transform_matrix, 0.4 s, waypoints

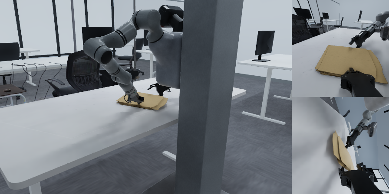R 236 -52 51, 40 83 -38, 36 24 90, 64. L 206 83 28, 37 -68 -63, -88 -47 -1, 0. Camera -754 928 445, 70 -65 -29, -68 -73 0
right matrix: -0.844 0.357 0.401 0.236 0.498 0.243 0.832 -0.052 0.200 0.902 -0.383 0.051; gripper: 0.064
left matrix: 0.288 -0.885 0.367 0.206 -0.560 -0.466 -0.685 0.083 0.777 -0.008 -0.629 0.028; gripper: 0.000

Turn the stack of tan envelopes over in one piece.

right matrix: -0.922 0.090 0.377 0.223 0.386 0.299 0.873 -0.042 -0.035 0.950 -0.310 0.055; gripper: 0.063
left matrix: 0.297 -0.883 0.364 0.205 -0.568 -0.470 -0.676 0.085 0.768 -0.006 -0.641 0.024
